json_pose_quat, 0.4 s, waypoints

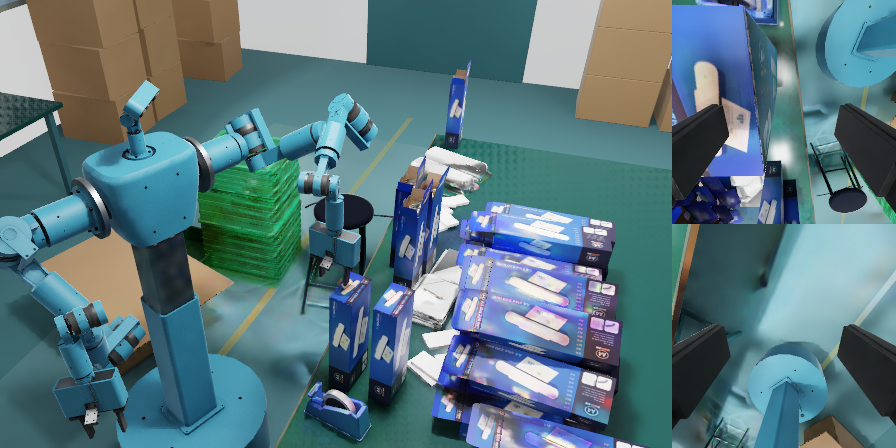R 381 -410 238, 23 0 -97, -63 -76 -15, 72. L 496 263 380, -1 0 -100, -97 -24 1, 71. Base. Head 41 39. Camera 1404 -678 1454, -57 60 -56, 72 69 0
{"right": {"position": [0.381, -0.410, 0.238], "rotation": [0.041, -0.932, 0.344, -0.109], "gripper": 0.072}, "left": {"position": [0.496, 0.263, 0.380], "rotation": [0.002, 0.789, -0.615, -0.002], "gripper": 0.071}, "base": [0.000, 0.000, 0.000], "head": [0.723, 0.682]}

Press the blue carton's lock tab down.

{"right": {"rotation": [0.041, -0.932, 0.343, -0.108]}, "left": {"position": [0.464, 0.255, 0.389], "rotation": [0.003, 0.789, -0.614, -0.004], "gripper": 0.072}, "head": [0.721, 0.683]}
